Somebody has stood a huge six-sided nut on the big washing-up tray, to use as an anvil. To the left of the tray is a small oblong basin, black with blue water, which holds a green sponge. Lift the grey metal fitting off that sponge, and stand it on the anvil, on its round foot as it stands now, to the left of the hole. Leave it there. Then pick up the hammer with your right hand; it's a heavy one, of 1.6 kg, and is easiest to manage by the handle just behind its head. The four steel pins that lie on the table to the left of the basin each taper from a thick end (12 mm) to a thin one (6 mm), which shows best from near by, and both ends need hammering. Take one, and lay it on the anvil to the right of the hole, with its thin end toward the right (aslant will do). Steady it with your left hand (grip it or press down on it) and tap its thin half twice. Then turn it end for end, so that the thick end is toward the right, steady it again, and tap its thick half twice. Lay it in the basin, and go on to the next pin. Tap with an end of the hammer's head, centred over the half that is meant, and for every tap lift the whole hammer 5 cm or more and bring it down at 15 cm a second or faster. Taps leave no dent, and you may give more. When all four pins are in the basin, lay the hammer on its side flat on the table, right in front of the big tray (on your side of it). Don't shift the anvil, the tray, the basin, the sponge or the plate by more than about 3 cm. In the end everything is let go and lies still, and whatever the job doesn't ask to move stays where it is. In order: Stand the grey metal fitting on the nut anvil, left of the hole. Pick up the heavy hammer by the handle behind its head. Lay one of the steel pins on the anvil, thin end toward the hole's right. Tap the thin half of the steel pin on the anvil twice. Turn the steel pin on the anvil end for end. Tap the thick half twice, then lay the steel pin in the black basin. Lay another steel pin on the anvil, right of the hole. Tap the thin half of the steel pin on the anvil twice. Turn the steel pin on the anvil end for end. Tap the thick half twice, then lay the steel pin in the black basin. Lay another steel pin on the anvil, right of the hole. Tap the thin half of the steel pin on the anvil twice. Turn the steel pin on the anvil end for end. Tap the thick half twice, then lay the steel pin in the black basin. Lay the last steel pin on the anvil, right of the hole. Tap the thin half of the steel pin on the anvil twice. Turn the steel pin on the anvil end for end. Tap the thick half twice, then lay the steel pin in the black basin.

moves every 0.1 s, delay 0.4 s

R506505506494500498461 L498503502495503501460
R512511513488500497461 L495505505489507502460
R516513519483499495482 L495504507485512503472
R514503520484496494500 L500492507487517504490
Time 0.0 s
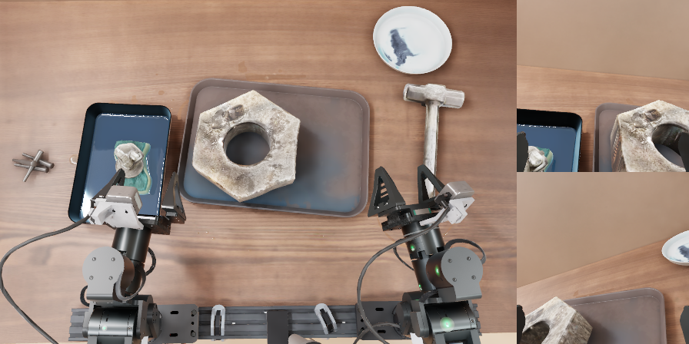C573 R565677309481502598589542517095 L456680311516509598598484486095

R513496522485494493500 L505486508488521506495
R513495524486493492500 L505486509489523507500
R514497525485494491500 L503485510490523509500
R516500526485494490500 L500485512491522510500
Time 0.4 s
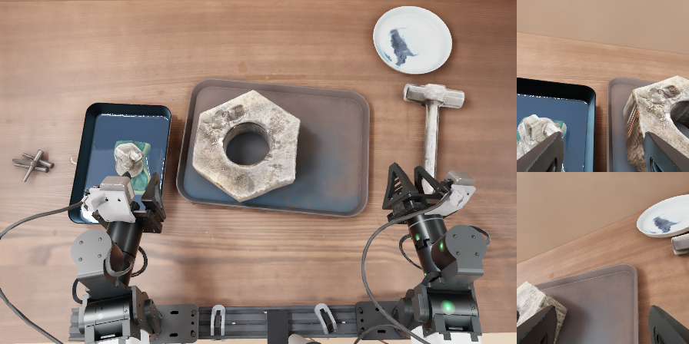C573 R570687312486520597590543504057 L452688312514525596598482490051

R519499528485495489500 L497485513493521512500
R522499529486496489500 L493485515494520513500
R524500531486496488500 L491488516493520514500
R527501531486497488500 L489488518494519515500
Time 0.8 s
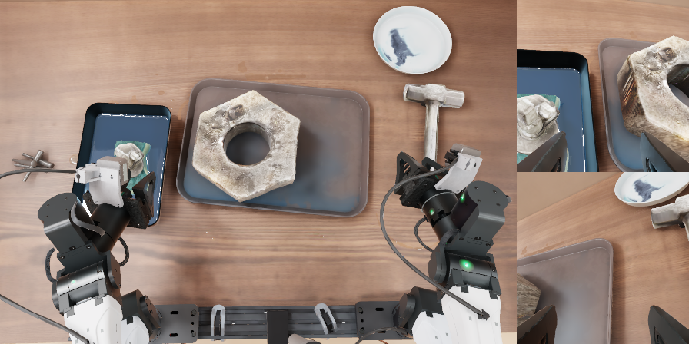C573 R577693319485548586592539494057 L451692314531551580595478478047

R529502532485498487500 L486490519494519516500
R530503532485498487500 L485493518493518517500
R531504533485499486500 L483495518493518518500
R532505533484499486500 L484497518493518518500
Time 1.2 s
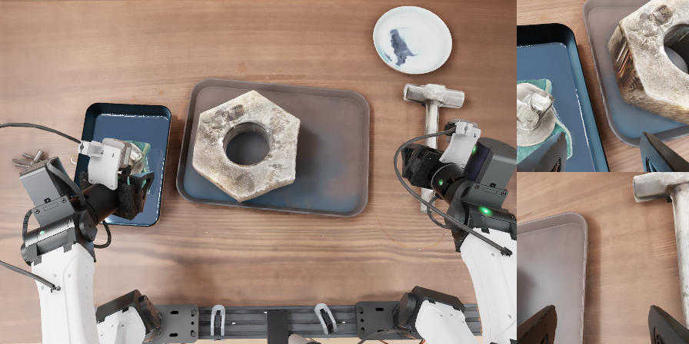C573 R582699326485570570594532489057 L450695315540568561591477465047

R532507532483499486500 L484499518492517519500
R531506532485498487500 L484499518493516518500
R524502526491498489500 L487497515496512515500
R521500523493498490500 L486498514497511514500
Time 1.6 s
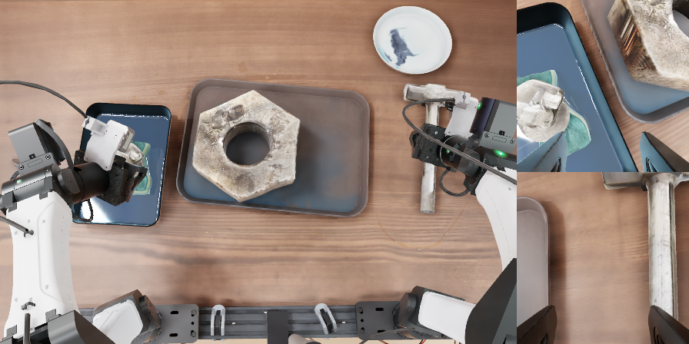C573 R589704333490586550597520484057 L447696318541581541586481453047

R519500520493499491500 L488498513496511513500
R518501521493499491500 L488498514496511512500
R513500516496498493500 L491496513498508509500
R508496513499498495500 L490496513498508510500
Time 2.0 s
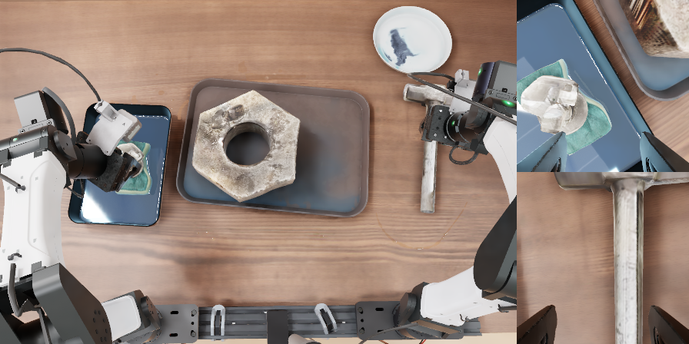C573 R596709339497594533598510482057 L444698320534590527581486444047

R505494511501498496500 L491497513497509511500
R503493511502498497500 L490498514497509512500
R502495510502498497500 L491498512498507510500
R502495510502498498500 L491497512498507510500
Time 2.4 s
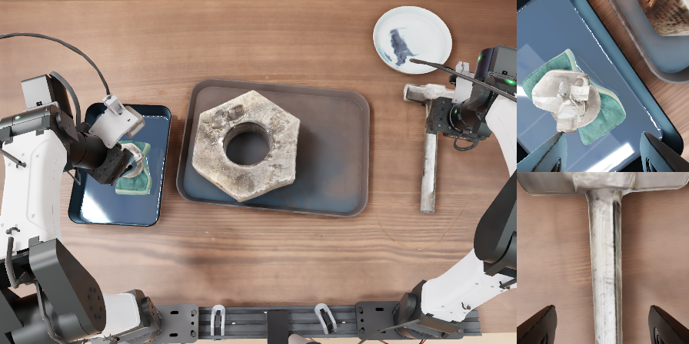C573 R600711342502597523598502481057 L441700322526595516576490436047

R501496508 L491497513497508510500
R501498505 L491498514497508510500
R500499503 L492498512499506508500
L494496510501504505500
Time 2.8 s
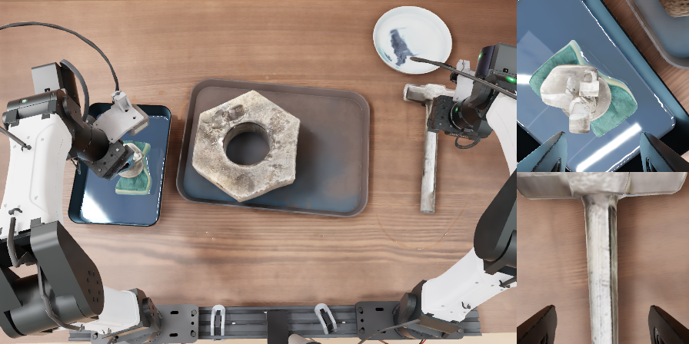C573 R601710343504597523598501481057 L439701323518598508572492431047

L496494509502503503500
L498494509503502502500
L499494509502502501500
L499494509
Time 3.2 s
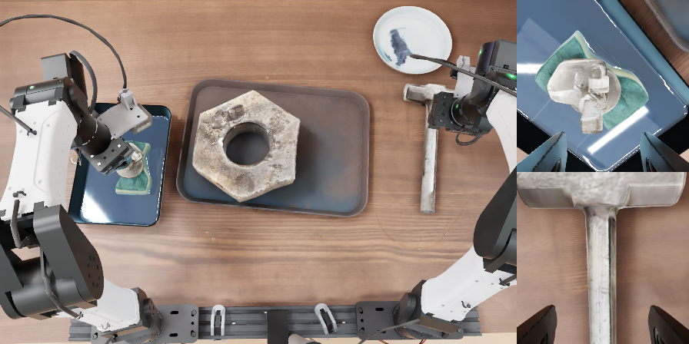C573 R601709345505597524598500483057 L437702324511599502568494427047

L500496508
L500498504
hold
hold
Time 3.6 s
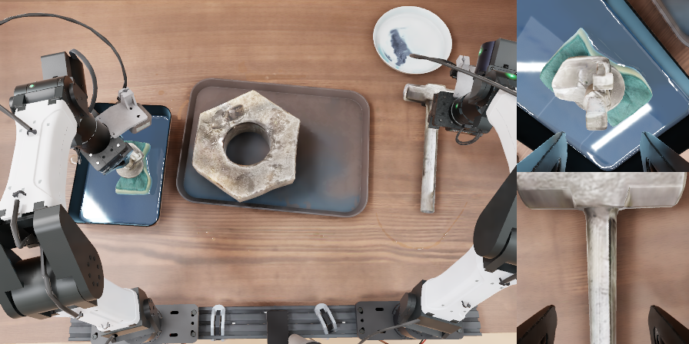C573 R601709345505597525599500483057 L436702325509600502567496426047

hold
hold
hold
R500506502494500501500 L500504499498501503500
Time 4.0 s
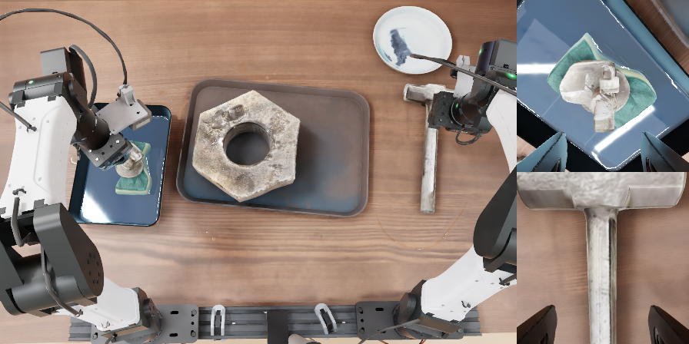C573 R601709345505597525599500483057 L436701326509600503567497426047

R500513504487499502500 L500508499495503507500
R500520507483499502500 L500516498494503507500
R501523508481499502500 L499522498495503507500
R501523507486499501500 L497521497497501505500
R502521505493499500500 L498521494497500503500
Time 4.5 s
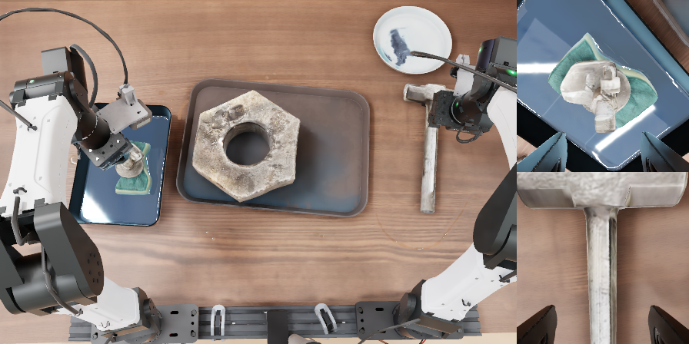C573 R601710345503598520599500483057 L437701326507600502566497425047

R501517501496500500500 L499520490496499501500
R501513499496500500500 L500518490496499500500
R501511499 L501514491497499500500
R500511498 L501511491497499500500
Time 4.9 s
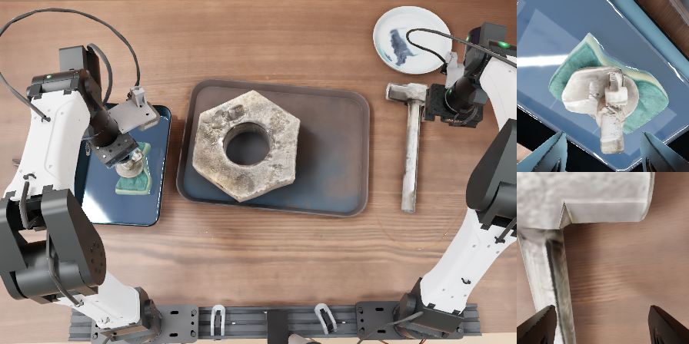C573 R601718348500600502599500484057 L437706328501600500563499422047

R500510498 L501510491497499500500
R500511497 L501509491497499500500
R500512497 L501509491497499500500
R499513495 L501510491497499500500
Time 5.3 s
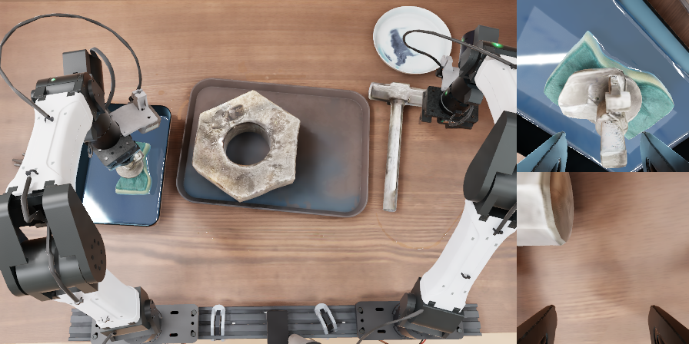C573 R602722349500600498599500484057 L436708328501600499563499422047

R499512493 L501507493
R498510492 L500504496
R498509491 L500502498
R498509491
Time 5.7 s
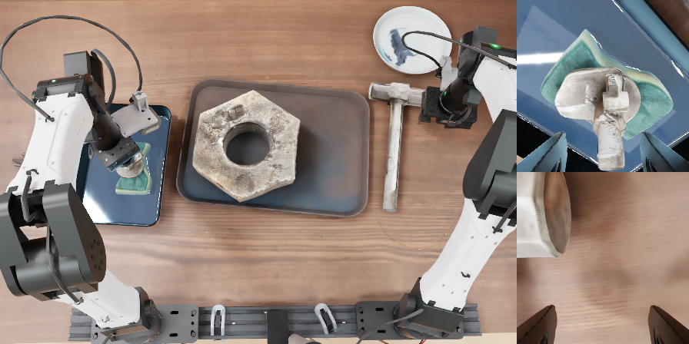C573 R602723349500600499599500484057 L436709327501600498563498422047

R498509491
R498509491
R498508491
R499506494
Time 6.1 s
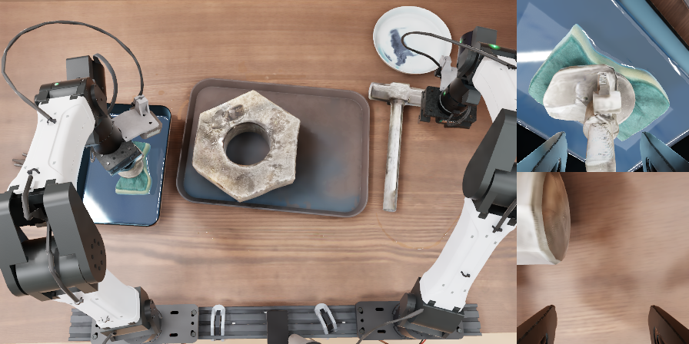C573 R602724350500600500599500484057 L436711325500600496563497423047

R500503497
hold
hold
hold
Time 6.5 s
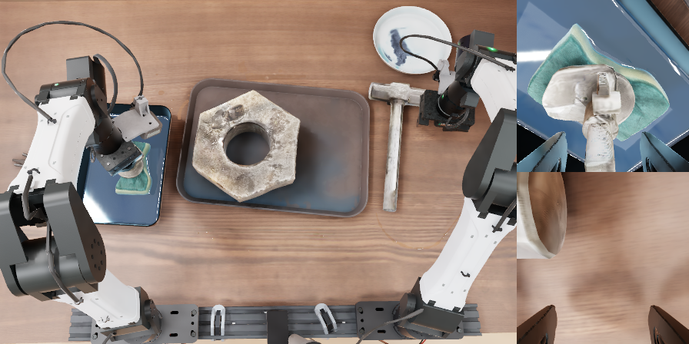C573 R602726349500600498599500484057 L436711325501600496564497423047

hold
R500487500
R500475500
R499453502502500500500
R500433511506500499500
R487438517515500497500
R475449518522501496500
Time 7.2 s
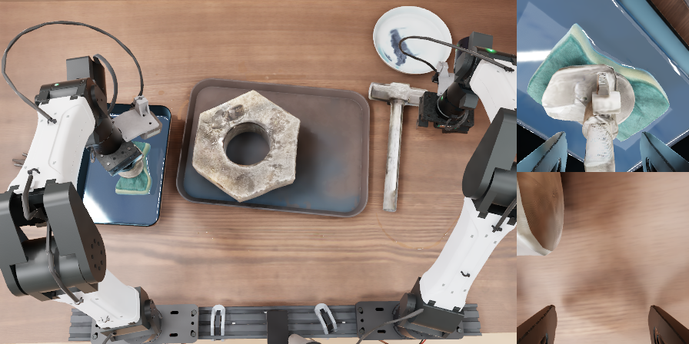C573 R602726348500600497599500484057 L436711325501600496564497423047

R475465510517501497500
R475478500512503499500
R479487499511505499500
R479486498511505499500
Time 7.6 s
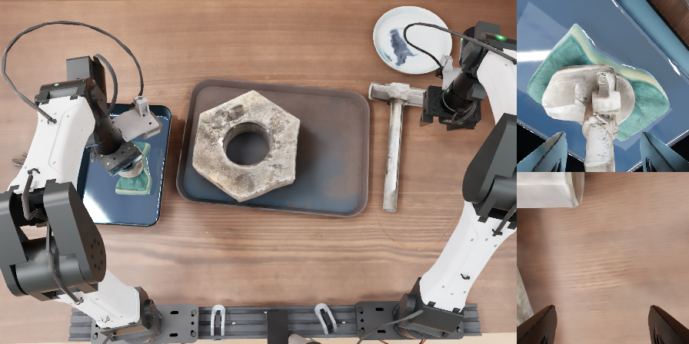C573 R599716347500600496599500486057 L436711325501600496564497423047

R482482500511504499500
R486480502510504499500
R490482501509504499500
R491483502508504499500
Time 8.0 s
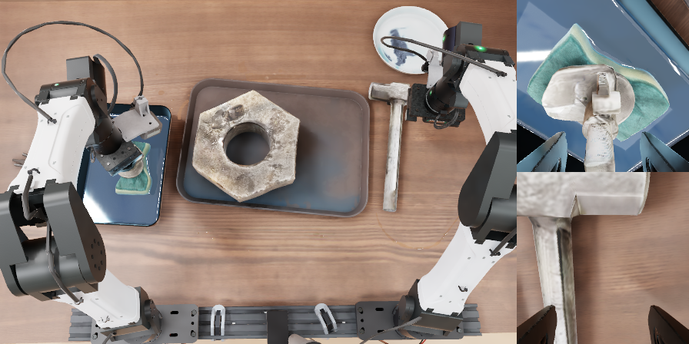C573 R590713347502600509599499487057 L436711325501600496564497423047

R492483502508504499500
R493482503508504500500
R493482502508503500500
R493482502508503500500
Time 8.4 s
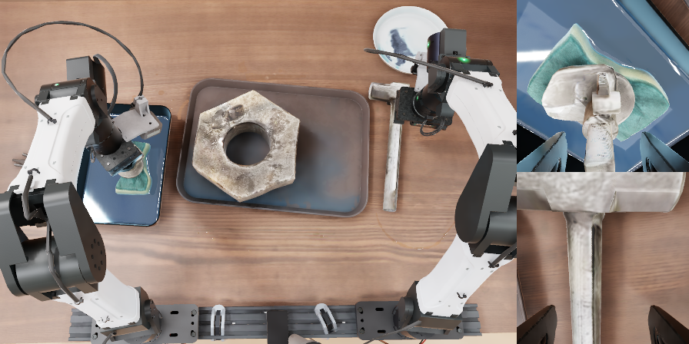C573 R585713347503599515599499486057 L436711325501600496564497423047

R495482502507503500500
R498483502506503500500
R500483503505503500500
R500483503505503500500
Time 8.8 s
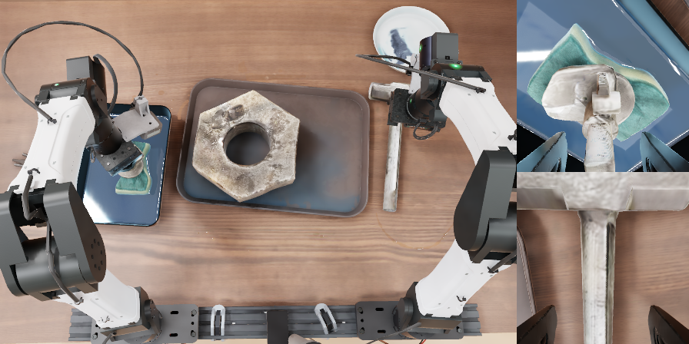C573 R582713347504598518599499485057 L436711325501600496564497423047

R500482504505502500500
R500483504505502500500
R500485503504502500500
R500491502
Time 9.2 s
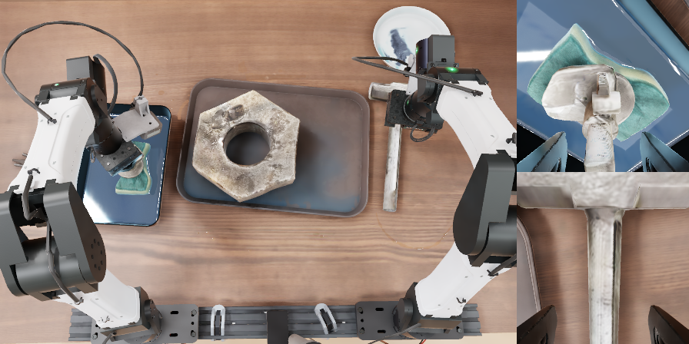C573 R581713347504598520599499485057 L436711325501600496564497423047

R500496501
R500498501
hold
R500498501
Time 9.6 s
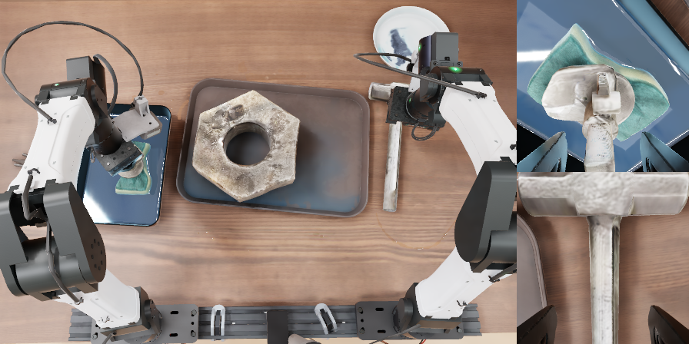C573 R581709347505597524599499483057 L436711325501600496564497423047

R500498501
R500498502
R500498502
R500498502
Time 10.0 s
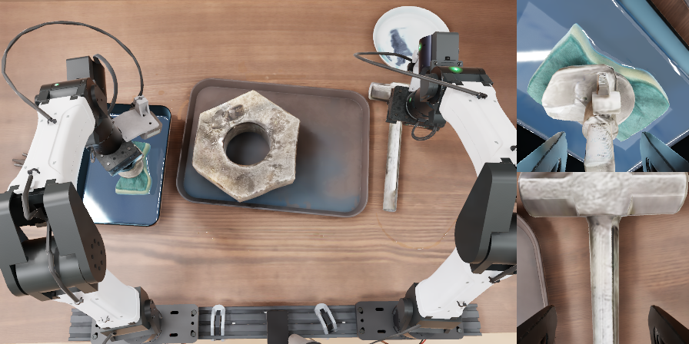C573 R581709347505597524598499482057 L436711325501600496564497423047

R500498502
R500498502
R500498502
R500499502
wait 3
R501508501494499501500
R501515501488499502500
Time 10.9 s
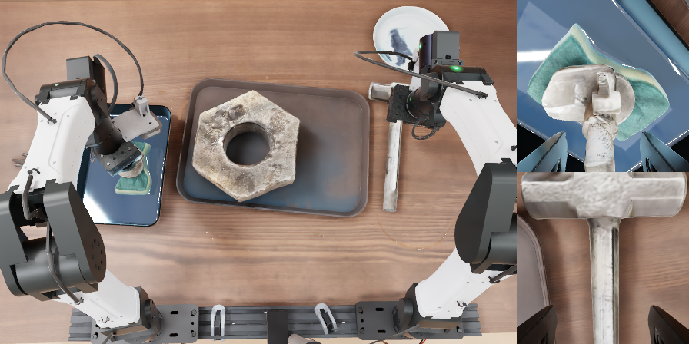C573 R581709348505597524598499482057 L436711325501600496564497423047

R501526504483498503500
R501538501479498504500
R501540500483498504500
R501535501489498503500
R500530500492498503500
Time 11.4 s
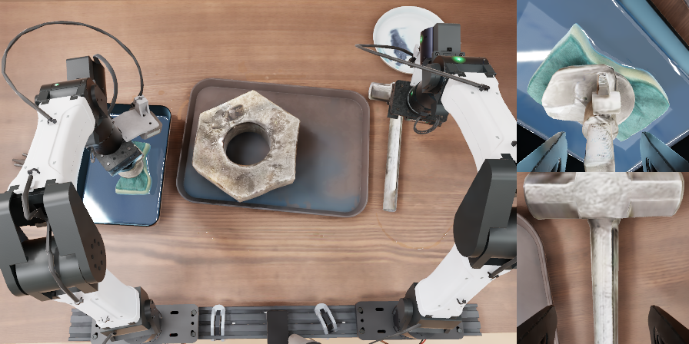C573 R581708348505598518598498482057 L436711325501600496564497423047

R500526499493498503500
R500525497494499503500
R500524495495499503500
R500523495495499503500
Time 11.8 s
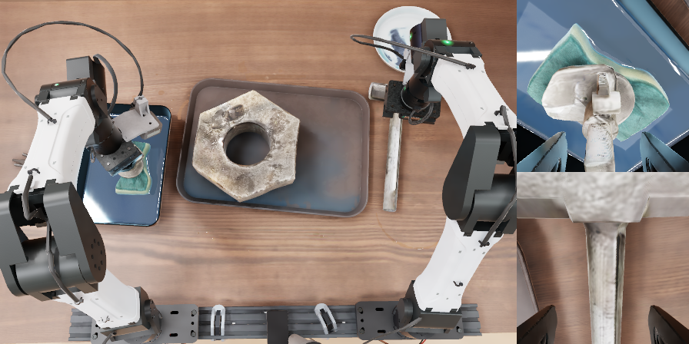C573 R581715350504600504599497484057 L436711325501600496564497423047

R500525494495499503500
R501527494495499503500
R501526493495499503500
R501523492495499502500
